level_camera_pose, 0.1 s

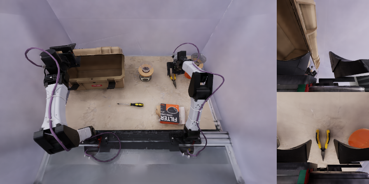R 302 820 632, -6 86 50, 99 1 10, 85. L -352 482 525, -15 23 96, -2 -97 23, 70. Camera 854, 0 88 48, 100 -1 0
R575705408494586550599501510085 L412620381485523596498403523070

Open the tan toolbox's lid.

R575710408495587549600501509086 L411618392485536592495407535070
